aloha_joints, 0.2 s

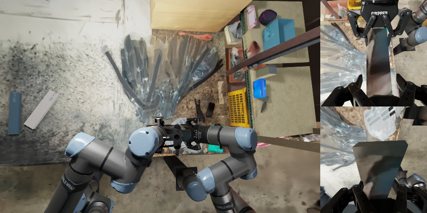R joints -67 -72 -98 -87 117 116, 379 -200 422, 0 50 -87, -100 0 0, 72. L joints -118 -95 -69 -98 73 61, 381 -97 461, -1 -32 -95, -100 2 1, 87. Camera 450 22 1197, 7 -15 -99, -1 -99 15
[-2.067, -1.650, -1.199, -1.714, 1.276, 1.062, 0.99, -1.168, -1.262, -1.714, -1.511, 2.046, 2.026, 0.82]

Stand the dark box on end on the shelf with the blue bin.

[-2.066, -1.650, -1.198, -1.716, 1.276, 1.062, 1.00, -1.190, -1.275, -1.699, -1.522, 2.011, 2.003, 0.36]
